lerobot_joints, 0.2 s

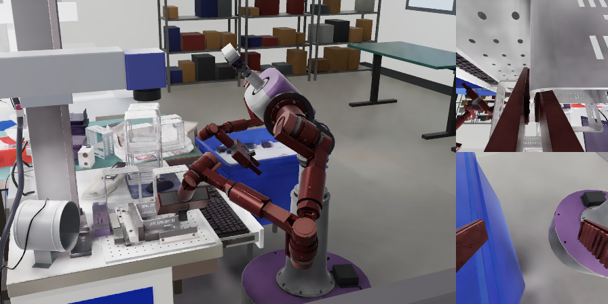R joints 151 -32 -121 -116 93 127 -124, 158 -411 -83, -73 2 -69, 7 100 -4, 92. L joints 11 33 -54 -116 -92 66 -144, 538 303 52, 17 -68 -71, 97 25 -1, 3. Base. Camera 500 1871 841, -8 -94 -34, -100 9 0
{"right_j1.pos": 151.3, "right_j2.pos": -32.4, "right_j3.pos": -120.6, "right_j4.pos": -116.1, "right_j5.pos": 92.6, "right_j6.pos": 126.9, "right_j7.pos": -123.8, "right_grip.pos": 100, "left_j1.pos": 10.7, "left_j2.pos": 32.6, "left_j3.pos": -54.2, "left_j4.pos": -115.6, "left_j5.pos": -92.0, "left_j6.pos": 65.9, "left_j7.pos": -143.9, "left_grip.pos": 3, "forward.pos": 0.0, "left.pos": 0.0, "turn_left.pos": 0.0}

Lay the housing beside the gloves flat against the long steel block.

{"right_j1.pos": 151.3, "right_j2.pos": -32.4, "right_j3.pos": -120.6, "right_j4.pos": -116.1, "right_j5.pos": 92.6, "right_j6.pos": 126.9, "right_j7.pos": -123.8, "right_grip.pos": 100, "left_j1.pos": 11.2, "left_j2.pos": 32.1, "left_j3.pos": -54.3, "left_j4.pos": -117.1, "left_j5.pos": -91.8, "left_j6.pos": 65.7, "left_j7.pos": -144.9, "left_grip.pos": 0, "forward.pos": 0.0, "left.pos": 0.0, "turn_left.pos": 0.0}
